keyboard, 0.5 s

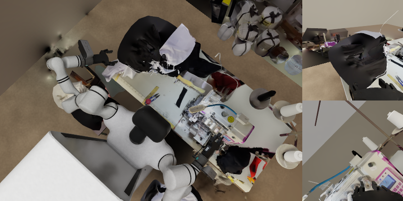R 367 1166 53, 66 0 75, 53 71 -47, 28. L -215 1146 499, 74 57 36, 44 -1 -90, 64. Camera 1375, 0 98 21, 100 0 0

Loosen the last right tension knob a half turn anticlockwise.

R> w1 k7 l8 x20
